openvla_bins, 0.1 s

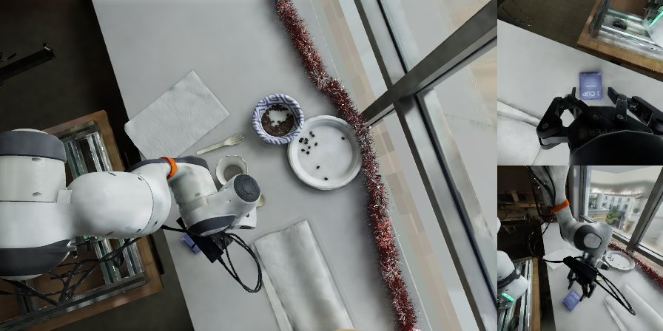R -131 198 1203, -37 44 82, -67 -74 9, 77. Camera 1255, 0 -10 -99

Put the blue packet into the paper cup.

128 128 130 128 128 128 223
